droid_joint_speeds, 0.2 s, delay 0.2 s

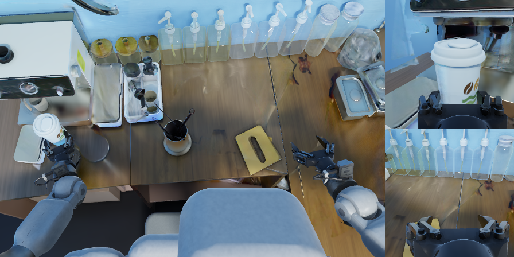R joints 35 -21 -102 129 71 -9 11, 417 -339 220, 79 20 -58, 23 -97 -1, 89. L joints 69 -30 -2 -87 -66 -17 -37, 499 555 86, 84 44 -32, 47 -88 0, 69. Camera 31 17 1312, 37 1 -93, 0 -100 -1

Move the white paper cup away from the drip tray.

[0.00, 0.00, 0.00, 0.00, 0.00, 0.00, 0.00, 0.00, 0.06, 0.12, -0.07, -0.16, -0.07, 0.03, -0.07, 0.24]
